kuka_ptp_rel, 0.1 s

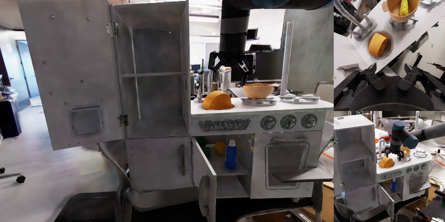R joints -187 -68 96 -134 -96 53, 677 28 377, 26 -14 -96, -85 -50 -16, 85. Camera 204 404 421, 93 -29 -23, -31 -95 -6

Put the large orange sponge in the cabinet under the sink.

PTP_REL {A1 -0.63, A2 1.97, A3 -3.29, A4 2.05, A5 1.21, A6 3.30}
GRIP(85.0)
